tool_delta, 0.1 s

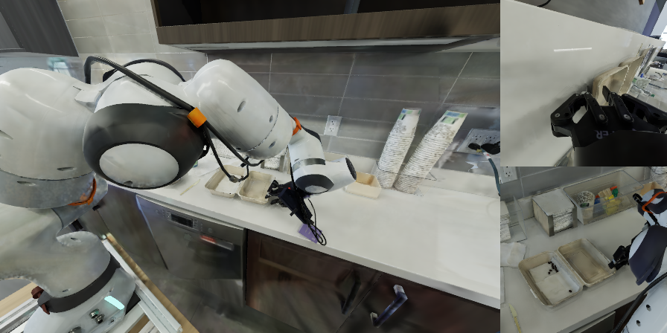R 102 459 538, -55 72 43, -71 -67 22, 34. Camera 492, 1 49 87, 100 -3 0

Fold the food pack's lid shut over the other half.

R493501501500495498499
